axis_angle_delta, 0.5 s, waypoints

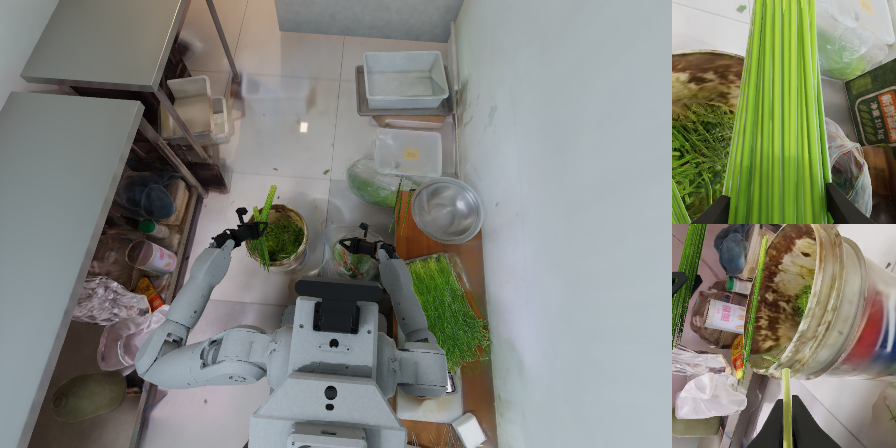R 453 -5 147, 25 91 -34, 30 -41 -86, 4. L 489 345 190, 62 -48 -62, -11 -83 54, 43. Camera 57 7 1490, 34 1 -94, 8 -100 1

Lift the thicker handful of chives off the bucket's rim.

right position: 4.0 5.8 -0.8; rotation: 0.36 0.87 0.32 4.8; gripper: 0.1
left position: 0.1 0.8 0.2; rotation: -0.77 0.28 -0.58 1.5; gripper: 3.1
